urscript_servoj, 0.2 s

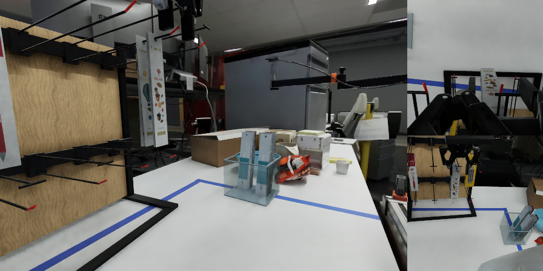R joints 7 -25 11 -132 2 108 10, 404 136 388, 0 -2 -100, -10 99 -2, 53. Camera 191 398 267, 54 -83 -13, -84 -54 -2
servoj([0.1269, -0.4282, 0.1856, -2.3031, 0.0428, 1.8835, 0.1786])
rq_move(99)

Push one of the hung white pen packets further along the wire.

servoj([0.1678, -0.6528, 0.1576, -2.4859, 0.0827, 1.8561, 0.0861])
